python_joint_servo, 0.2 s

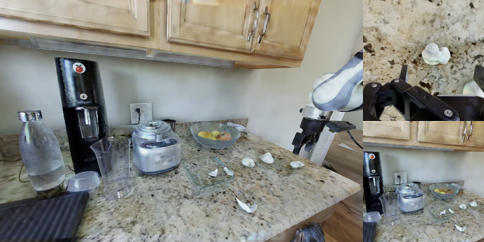R joints -24 12 9 -143 2 155 -17, 455 -123 86, 0 0 -100, 2 100 0, 88. Camera 187 621 389, 86 -39 -31, -40 -92 5
arm.servo_j([-0.420, 0.215, 0.156, -2.494, 0.043, 2.712, -0.292])
arm.gripper.move(0.088)

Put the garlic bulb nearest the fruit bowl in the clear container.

arm.servo_j([-0.421, 0.220, 0.158, -2.496, 0.042, 2.721, -0.292])
